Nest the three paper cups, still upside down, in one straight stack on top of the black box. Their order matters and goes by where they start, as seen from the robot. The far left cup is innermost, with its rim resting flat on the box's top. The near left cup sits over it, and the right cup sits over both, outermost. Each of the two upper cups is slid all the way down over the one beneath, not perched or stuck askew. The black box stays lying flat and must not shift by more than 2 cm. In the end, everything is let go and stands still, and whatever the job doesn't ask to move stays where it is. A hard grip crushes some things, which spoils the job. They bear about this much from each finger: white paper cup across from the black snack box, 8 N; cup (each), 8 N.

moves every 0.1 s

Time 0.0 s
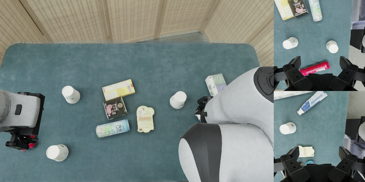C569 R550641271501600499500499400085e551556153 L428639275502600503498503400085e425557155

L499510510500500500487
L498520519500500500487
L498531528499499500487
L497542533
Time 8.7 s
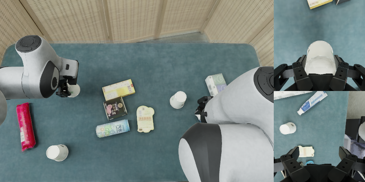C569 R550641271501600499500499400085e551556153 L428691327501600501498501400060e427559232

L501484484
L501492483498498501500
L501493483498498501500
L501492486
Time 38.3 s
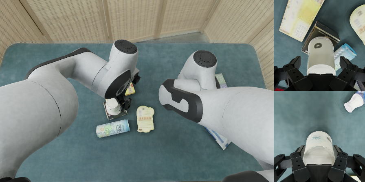C569 R552701319500600501500501400060e552561232 L478693307480595477576500435085e442563236

R486430487 L501459498
R486428485 L501451496
R491451484 L502457494
R494469484 L502464493500501497500
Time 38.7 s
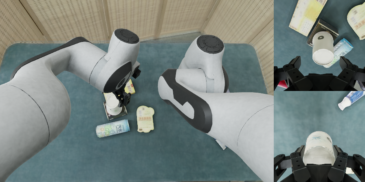C569 R549681319500600502500502400060e551554219 L477679308478595479576503435085e441560230

R497484485 L503471493499500496500
R498492486 L504478493499500496500
R498494487 L504483493498501496500
R498495490 L504485493498501496500
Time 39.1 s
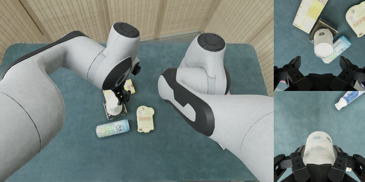C569 R548679317500600500500500400060e551553217 L477674308478595479576504435085e440558227

R499494492 L505485493498501496500
R499495495 L505485493498501496500
R500497498 L505484493499501496500
L505487493499501495500
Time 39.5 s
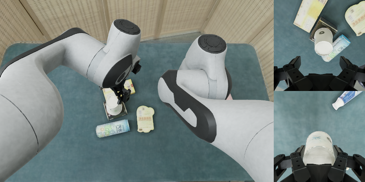C569 R548677315500600500500500400060e551553214 L477671308477595479576504435085e440558227

L505490492499501495500
R500502502 L504492492498501495500
R500502502 L503494492498501496500
R500502502 L503495492498500496500
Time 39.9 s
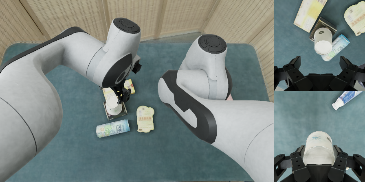C569 R548677315500600500500500400060e551552214 L477670308478595479576503435085e440557226

R500502502 L504495493499500496500
R500502502 L502495494499500497500
R500502502 L500496495
R500502502 L498498496
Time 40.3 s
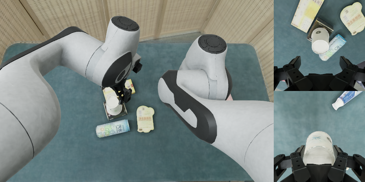C569 R548677315500600500500500400060e551552214 L479669307481596478576500435085e440557225

R500502502 L498501497
R500502502 L497502497
R500502502 L498503498
R500502502 L499502499
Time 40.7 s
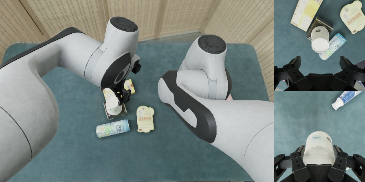C569 R548678315500600500500500400060e551553214 L478669306481595477576500435085e439557225

R500501503
R500500503 L501500501
R500499503 L502500502
R500499503 L502500502
R500499502 L501501502
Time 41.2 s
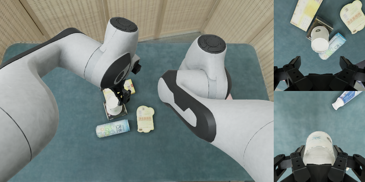C569 R548678315500600500500500400060e551553215 L478669306481595477576500435085e439557224

hold
hold
hold
hold
R491498499 L486499498
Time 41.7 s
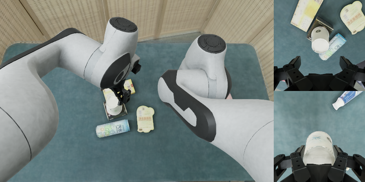C569 R548678315500600500500500400060e551553215 L478669306481596478576500435085e439556224

R482496498 L471498496
R474493497 L457496494
R464490495 L450494492
R458487493 L448493491
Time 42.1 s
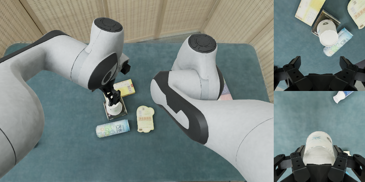C569 R540677316500600501500501400060e549553215 L467669306481595477576499435085e436555221

R457485491 L452493491
R456483489 L455493490
R457481487 L456494491
R460480487 L457494492
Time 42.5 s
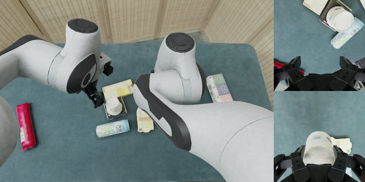C569 R525675315500600501500501400060e547553214 L454667303482596477577499436085e433552216

R459480486 L455495493
R459480486 L453495493
R460481486 L453495494
R459483486 L452494494501502502500
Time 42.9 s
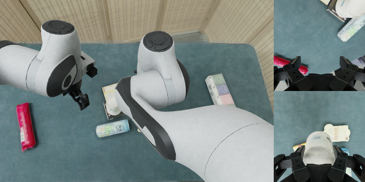C569 R511671313499600501500501400060e544552213 L442666301484596476577497436085e430551211

R459485487 L451493494502502503500
R460486488 L452493494502503503500
R459490488 L451493494502503503500
R458494489 L451493493501503503500
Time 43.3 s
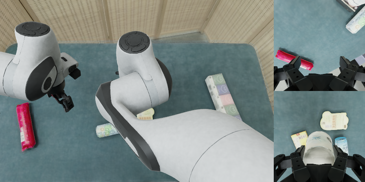C569 R498668310499600502500502400060e542552212 L429665299484596477577497436085e428550207

R460498491 L454494494501502503500
R471501494 L465495496501502503500
R476503496 L477496498501502503500
R481503497 L487497500501502504500
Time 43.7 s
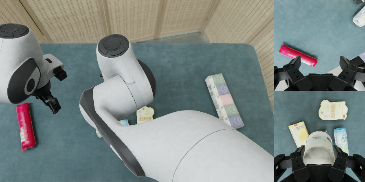C569 R487668308499600502500502400060e540553214 L420664298485596477577497436085e427549205

R483503497 L493497501500503504500
R484502496 L494497502500503504500
R486501496 L494497502500502504500
R489500496 L494497502500502504500
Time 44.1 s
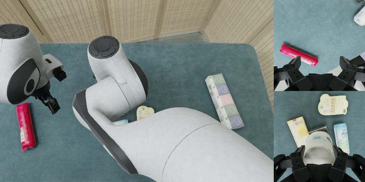C569 R482669308499600502500502400060e538554216 L419664298484596478576498436085e427549204

R491500497 L496498502500502503500
R492500497 L498498501
R492500497 L499498501
R492500496
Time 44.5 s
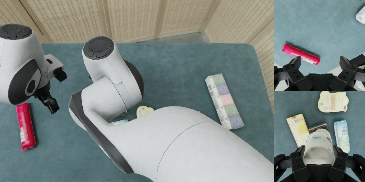C569 R479670308499600502500502400060e538555217 L419664298481596478575500434085e427549204

R495499496
R498499497
R500498497
R501498498
